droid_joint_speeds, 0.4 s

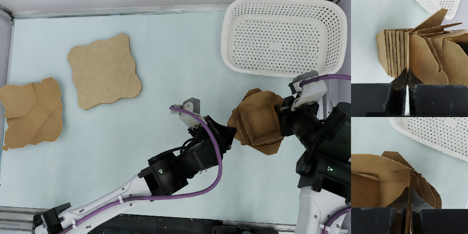R joints -22 89 72 -33 -34 -24, 390 -369 196, 71 32 -62, 32 -94 -11, 1. L joints -61 136 122 -26 -19 -81, 332 -251 160, 64 -49 -59, 18 -65 74, 2. Camera 295 -193 872, 10 13 -99, 2 -99 -13

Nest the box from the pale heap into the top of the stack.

[0.00, 0.00, 0.01, -0.01, 0.01, 0.00, 1.00, 0.00, 0.00, 0.00, 0.00, 0.00, 0.00, 1.00]
